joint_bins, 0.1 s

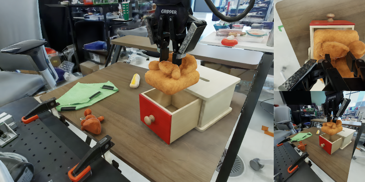R joints -21 11 4 -128 -2 140 -5, 525 -163 191, 1 0 -100, 18 98 0, 34. Camera 233 -353 325, 60 62 -51, 69 -72 -5

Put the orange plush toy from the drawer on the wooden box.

128 136 128 139 127 124 129 0
